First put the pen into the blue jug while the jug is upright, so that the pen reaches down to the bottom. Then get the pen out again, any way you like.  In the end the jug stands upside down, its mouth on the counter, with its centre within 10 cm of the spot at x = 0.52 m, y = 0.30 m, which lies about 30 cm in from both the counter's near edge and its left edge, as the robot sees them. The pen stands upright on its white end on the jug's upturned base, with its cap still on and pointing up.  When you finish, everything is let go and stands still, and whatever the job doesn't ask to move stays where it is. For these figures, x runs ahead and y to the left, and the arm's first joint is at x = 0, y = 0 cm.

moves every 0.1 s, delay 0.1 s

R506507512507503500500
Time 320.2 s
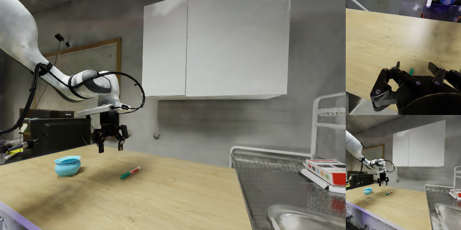C501 R435549371516597482403519517088e372448281

R511514525514506500500
R511516526514507501500
R513520530517509502500
R515522534519511502500
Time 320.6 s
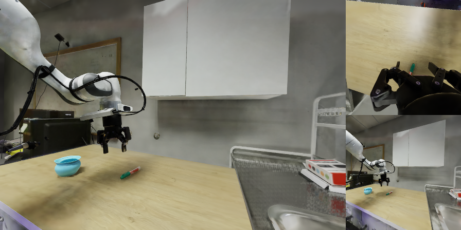C501 R438553377516599493404517523088e373448282

R513518530517510502500
R513519530517510502500
R512517530517510501500
R512516530516509501500
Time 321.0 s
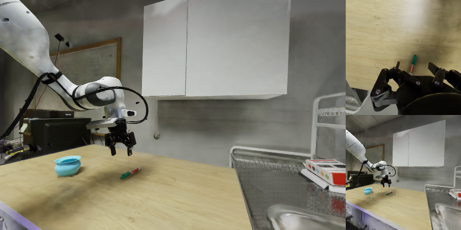C501 R442558386515598509406511534088e376448286

R509512521512507501500
R508510518510506501500
R507508517510506501500
R507507517510506501500
